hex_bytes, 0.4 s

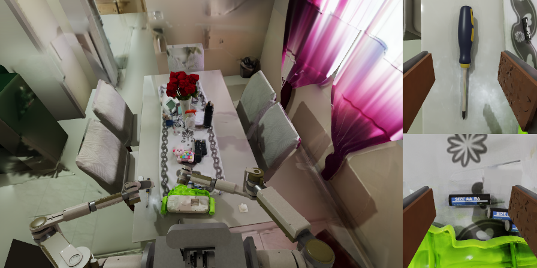R -73 1241 626, 3 97 26, 99 0 -10, 60. L -360 1173 548, -5 91 41, 99 0 13, 52. Camera 1302, 0 77 64, 100 0 0

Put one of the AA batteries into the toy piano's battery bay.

7D68008A380080080045C800800800800800800613
